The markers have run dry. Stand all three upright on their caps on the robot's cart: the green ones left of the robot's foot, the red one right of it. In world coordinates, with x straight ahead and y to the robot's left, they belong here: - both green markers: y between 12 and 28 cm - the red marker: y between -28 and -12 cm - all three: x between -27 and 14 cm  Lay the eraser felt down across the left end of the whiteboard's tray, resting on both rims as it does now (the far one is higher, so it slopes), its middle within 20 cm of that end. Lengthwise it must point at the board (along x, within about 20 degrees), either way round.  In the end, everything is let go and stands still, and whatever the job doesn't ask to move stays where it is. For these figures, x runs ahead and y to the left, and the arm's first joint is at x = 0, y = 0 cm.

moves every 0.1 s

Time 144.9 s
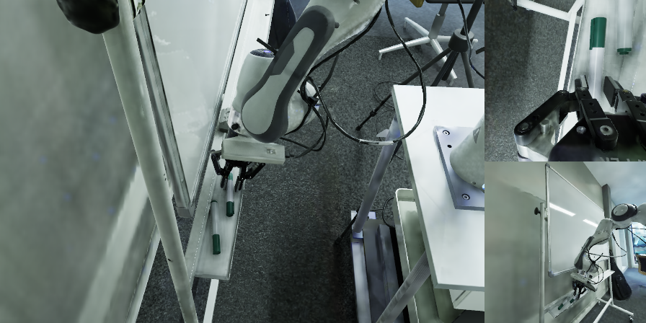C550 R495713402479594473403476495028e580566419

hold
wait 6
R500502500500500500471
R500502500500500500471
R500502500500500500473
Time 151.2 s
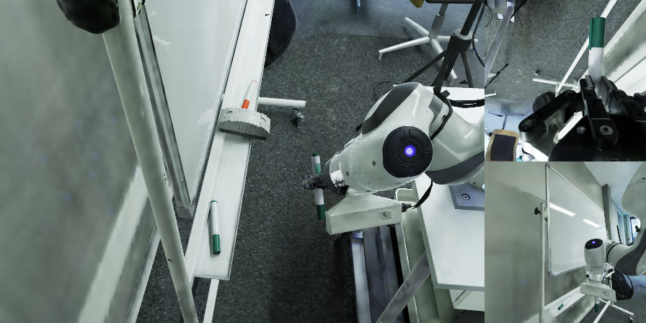C550 R545684384483584552403495476016e630542376

R533476485518501503490
R520479489513500503490
R520479489513500504490
R522479490514501504490
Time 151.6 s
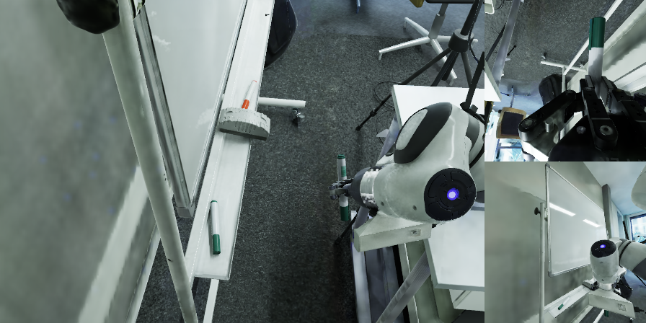C550 R557681382484575564403499476016e635541376

R528478488515501504490
R520480487512500504490
R523481486512501505490
R527481486512502505490
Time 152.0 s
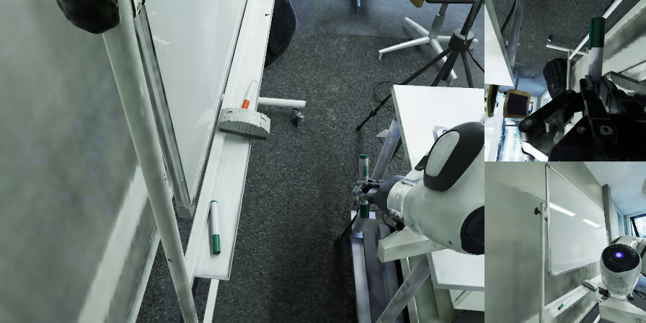C550 R567678381484566573403502477016e639541375

R533480485514503505490e523505485
R523483484511502505490e522506485
R523483484511501505490
R523482486513502506490
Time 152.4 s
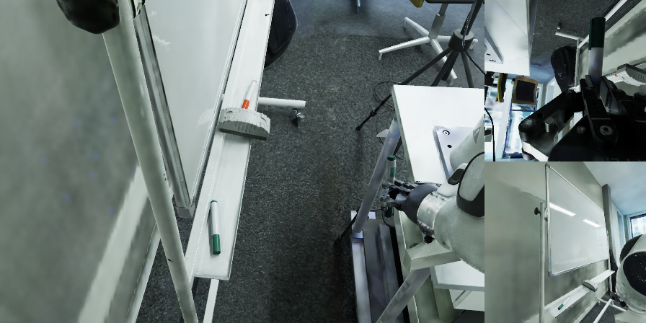C550 R580676379486558580402506479016e644541373

R528481485514502507490
R518483484512501507490
R519483483512501508490e531515475
R522483484512502508490e534517474
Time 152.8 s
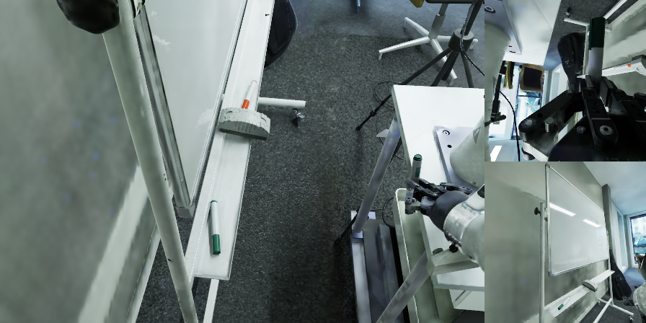C550 R592674379488549586402507482016e649543370

R528483483514502508490
R519485483511501508490
R521486483511500508490
R524486484511501508490
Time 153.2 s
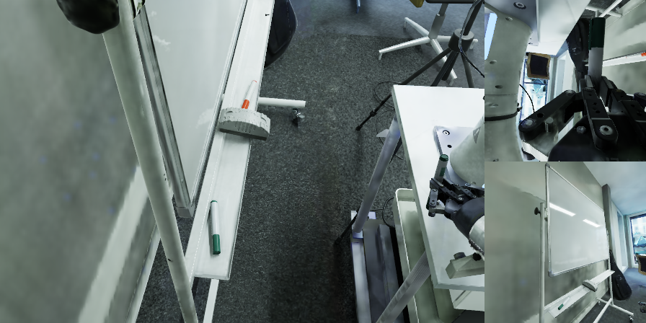C550 R602672378489540591401508485016e657546366

R527486484511502508490e536520481
R522488483509502508490e537521482
R515496483508501508490
R508502484507500508490
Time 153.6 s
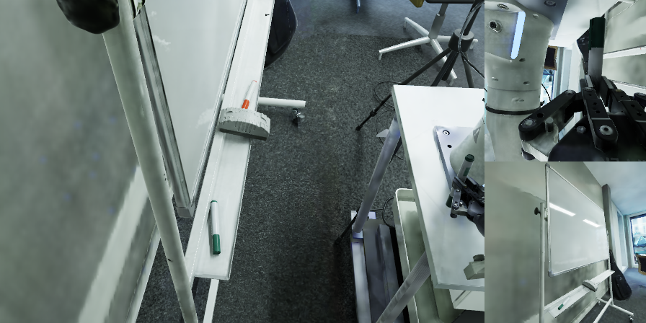C550 R613671378492533594401507489016e664550363

R503505485507500508490
R500506485507500507490e535534474
R498504484506499506490e534532478
R494503484505498505490
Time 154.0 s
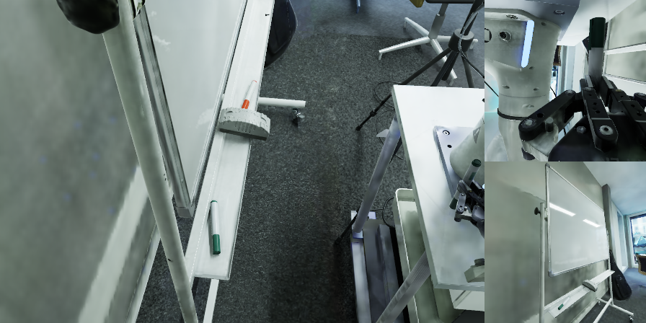C550 R616674378493528596401505491016e670555359

R492503484504498505490
R491504484503498505490
R491505484503498504490e524527485
R491505484502498504490e524528486
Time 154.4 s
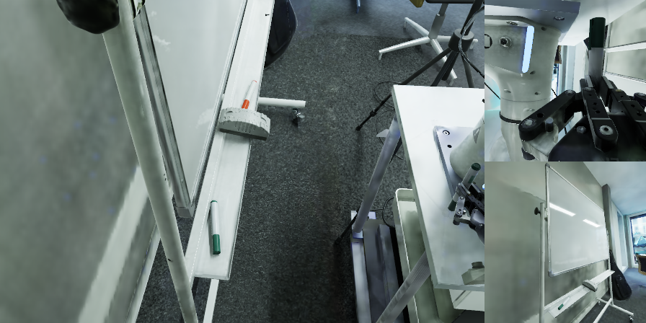C550 R616677378494527596400504492016e674560356

R491503484502498504490
R490500485502497504490
R489498484501497504490
R489496484501497504490
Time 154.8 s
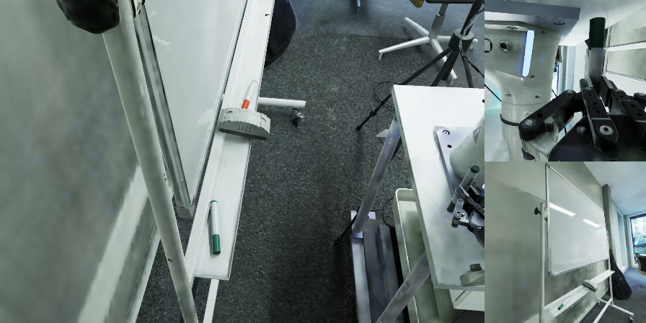C550 R616678378493525597400504492016e677563354

R490496484500497503490
R491496484500498503490
R492496487501498503490
R494496491501498502490
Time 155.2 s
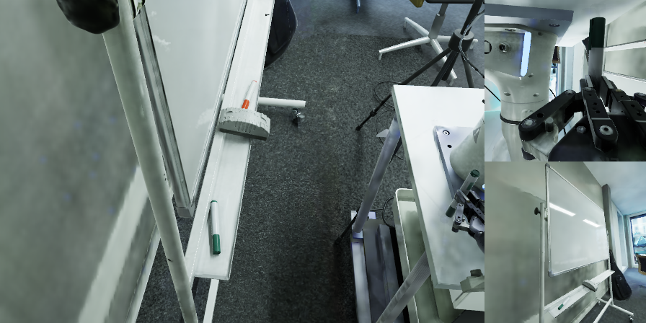C550 R615678375492526596400502491016e678564354

R496497496
R498498500
R499499502
R500499502
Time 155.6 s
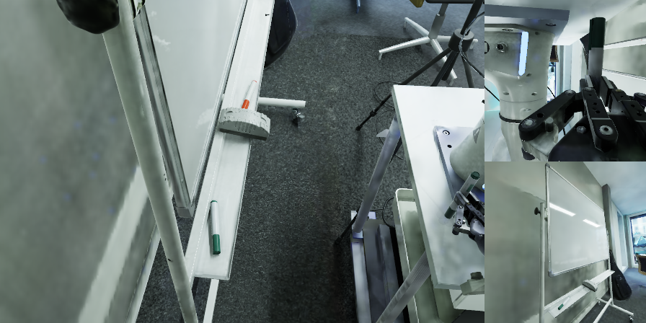C550 R614677374490525596401501490016e679566353

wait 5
R500502502
R500506502
R500507502
R500510502e506511495
R500513502e507514493
R500513502
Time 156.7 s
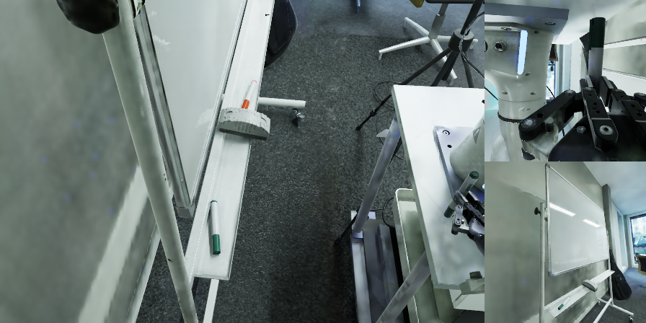C550 R614677374490524597401502489016e680566353

R501515501
R501516500
R501517499
R500517498
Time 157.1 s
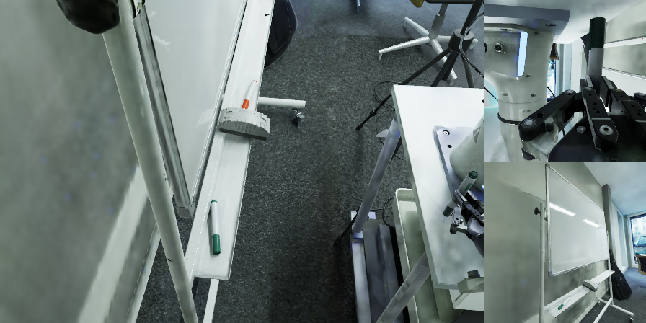C550 R614678375490523597401502490016e681568352

R500518497e510517493
R499519496e510518493
R499519496
R498519496
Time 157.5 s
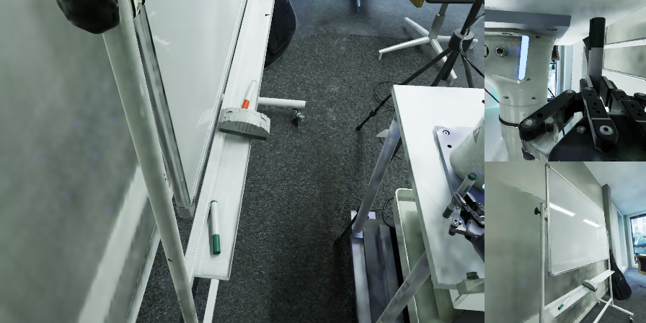C550 R614680375491523597401502490016e682570351

R499517497
R499515497
R499514497
R499513497
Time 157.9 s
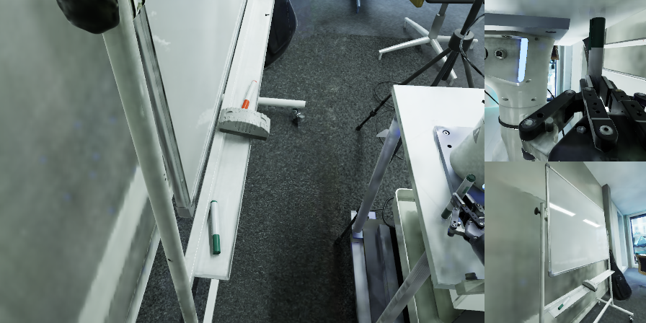C550 R614681375491523597401502490016e683571351

R499513497
R499510497
R499507498
R500500500500500500490
